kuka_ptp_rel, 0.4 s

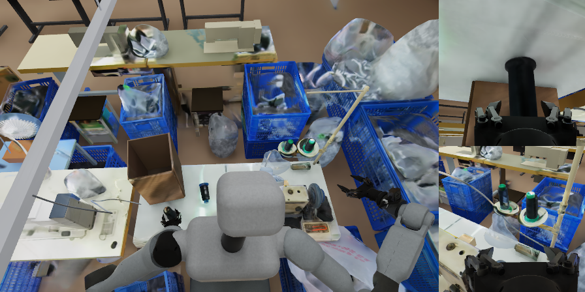R joints 56 -42 -65 95 38 -25 -80, 300 -566 369, 72 41 -56, 51 -86 3, 89. L joints 98 -32 8 -124 138 21 69, 259 340 79, 77 36 -53, -42 91 0, 71. Camera -141 22 1421, 53 1 -85, -2 -100 -3

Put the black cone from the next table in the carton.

L: PTP_REL {A1 -2.05, A2 3.39, A3 -5.12, A4 -6.96, A5 -19.24, A6 -5.62, A7 1.32}
L: GRIP(72.3)
